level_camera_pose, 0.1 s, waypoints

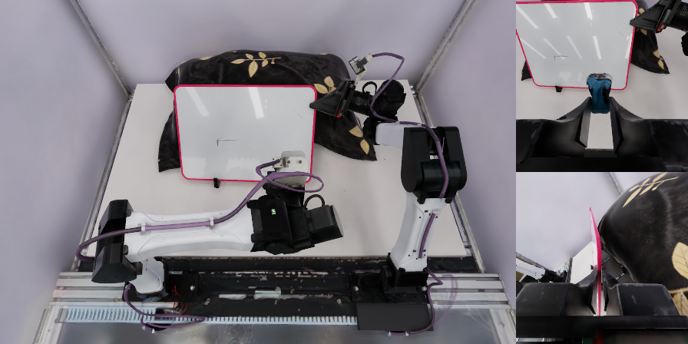R 141 640 582, -94 -8 32, 20 62 76, 7. L 36 599 312, -1 28 96, 100 0 1, 27. Camera 855, -3 87 49, 100 3 0
R535660396406492532520562576007 L509650328499528596600500501027

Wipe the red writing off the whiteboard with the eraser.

R535660396406493532521562575025 L511652328500530596600500500020
